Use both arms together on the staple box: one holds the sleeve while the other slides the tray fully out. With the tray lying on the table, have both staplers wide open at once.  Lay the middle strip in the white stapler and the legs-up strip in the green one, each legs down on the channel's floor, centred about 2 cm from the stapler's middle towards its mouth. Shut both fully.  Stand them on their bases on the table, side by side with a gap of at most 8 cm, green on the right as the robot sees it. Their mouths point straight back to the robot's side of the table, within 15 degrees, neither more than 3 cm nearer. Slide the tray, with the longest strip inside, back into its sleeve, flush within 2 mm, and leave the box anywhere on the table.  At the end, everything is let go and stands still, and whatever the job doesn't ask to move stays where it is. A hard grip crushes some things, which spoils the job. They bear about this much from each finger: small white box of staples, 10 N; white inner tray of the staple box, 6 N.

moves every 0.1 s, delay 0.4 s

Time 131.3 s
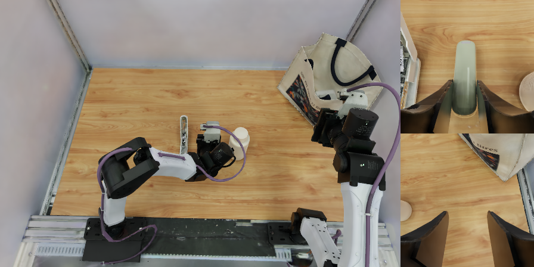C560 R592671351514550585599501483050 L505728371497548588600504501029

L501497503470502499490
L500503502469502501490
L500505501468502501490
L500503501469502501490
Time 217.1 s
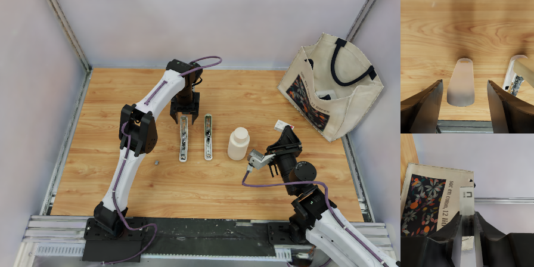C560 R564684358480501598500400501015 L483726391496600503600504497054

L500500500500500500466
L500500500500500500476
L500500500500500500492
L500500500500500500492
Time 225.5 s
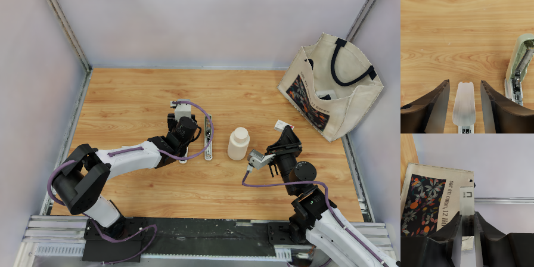C560 R564684358480501598500400501015 L483713379501546589600502498024

hold
L500508498
L500516497
L500520491
L499526484
L497528477
L497525474
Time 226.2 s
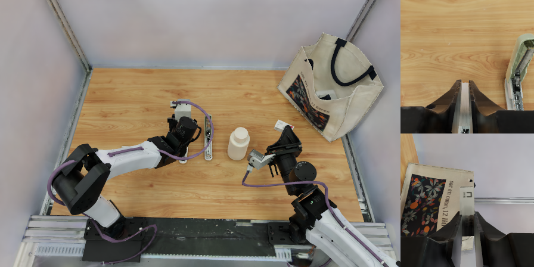C560 R564684358480501598500400501015 L483712379502545589600501498009

L497520473
L495517473500497500500
L494513474501496499500
L494511476502496498500
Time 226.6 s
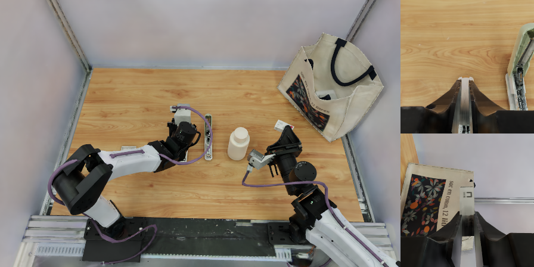C560 R564684358480501598500400501015 L483717376502546589600502496009

L493509481502496499500
L492511485502496499500
L492510487502496499500
L492509489501496500500
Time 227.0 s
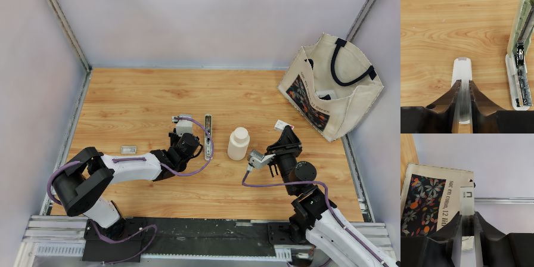C560 R564684358480501598500400501015 L483721369503547588600503495009

L493509490501497500500
L493509492501497500500
L493512491501497500500
L493514491501497501500
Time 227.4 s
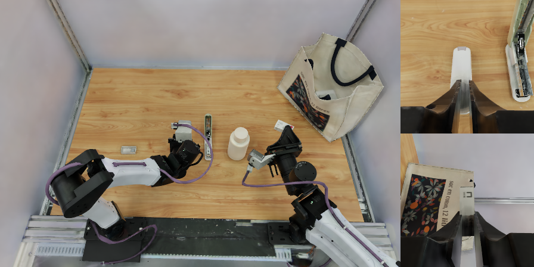C560 R564684358480501598500400501015 L483724365503547588600502495009

L493515491501497501500
L493516491501497501500
L492516492500497502500
L492514493500497502500
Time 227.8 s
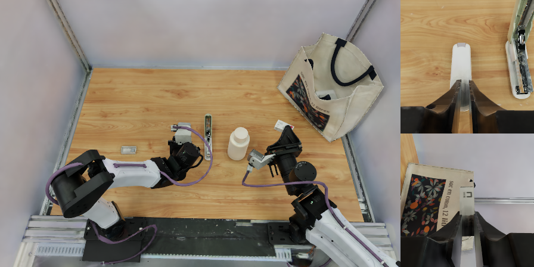C560 R564684358480501598500400501015 L483725364503546588600501496009

L492512495500497502500
L492511495500497502500
L491511495500497503500
L491512494500497503500
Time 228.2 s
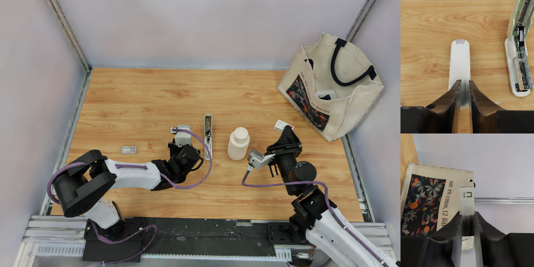C560 R564684358480501598500400501015 L483726363504546589600500496009

L492511495500498503500
L495507496
L497502499
L498502499
